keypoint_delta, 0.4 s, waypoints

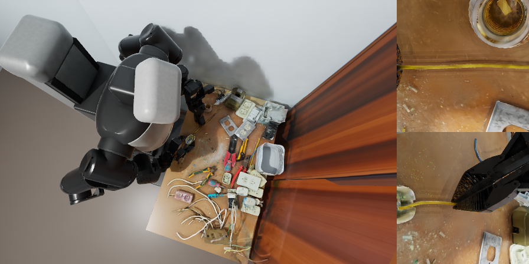R -47 1102 253, 50 62 61, 79 -2 -62, 41. L 16 1095 333, 19 84 -50, 67 -48 -56, 3. Camera 1123, 0 97 26, 100 0 0

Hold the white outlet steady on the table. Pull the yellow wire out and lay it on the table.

R495500492531500474467501525 L506480503502502504508498499
